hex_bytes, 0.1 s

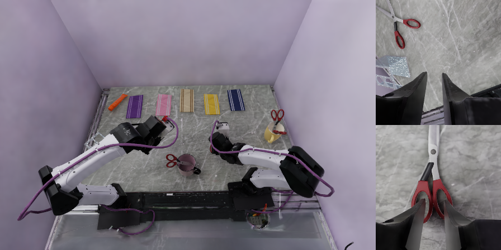R 140 890 448, -8 67 74, 100 4 7, 27. L -191 721 376, 1 84 54, 68 39 -62, 22. Camera 923, -1 84 55, 100 2 0

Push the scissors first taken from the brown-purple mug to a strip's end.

800800800800800800B04800800800800800800BF3
